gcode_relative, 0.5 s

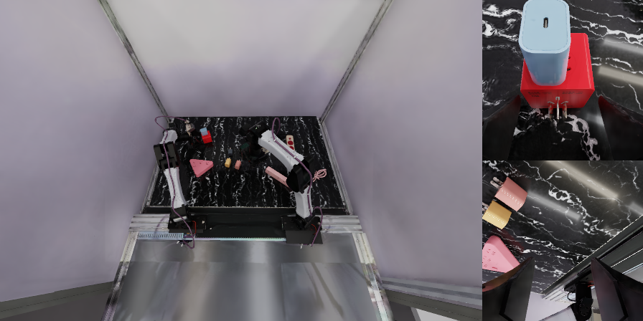R 275 -20 175, 1 2 -100, -86 -50 -2, 62. L 553 295 28, 31 -92 -25, -94 -33 2, 87. Camera -168 -2 964, 50 2 -86, 1 -100 -2

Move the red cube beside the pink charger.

T1 G91 G1 X0.0 Y0.0 Z0.0 A0.0 B0.0 C0.0 S63.4
T2 G91 G1 X2.4 Y-6.9 Z-3.4 A0.0 B0.0 C0.0 S88.0
